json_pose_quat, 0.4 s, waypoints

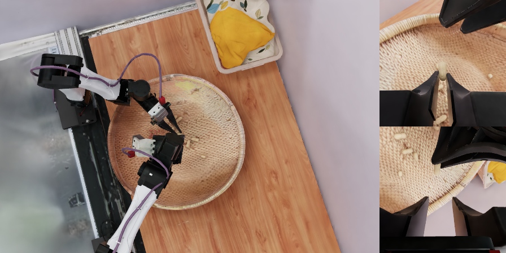R 312 19 222, 22 48 -85, 34 77 53, 36. L 315 64 162, 48 -87 -6, -87 -49 2, 12. Camera 282 -125 1493, 6 14 -99, 96 -28 2
{"right": {"position": [0.312, 0.019, 0.222], "rotation": [0.062, 0.200, 0.940, 0.270], "gripper": 0.036}, "left": {"position": [0.315, 0.064, 0.162], "rotation": [0.354, 0.630, -0.363, 0.589], "gripper": 0.012}}

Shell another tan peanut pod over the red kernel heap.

{"right": {"position": [0.312, 0.023, 0.210], "rotation": [0.064, 0.195, 0.943, 0.262]}, "left": {"position": [0.314, 0.061, 0.175], "rotation": [0.361, 0.618, -0.357, 0.600], "gripper": 0.008}}
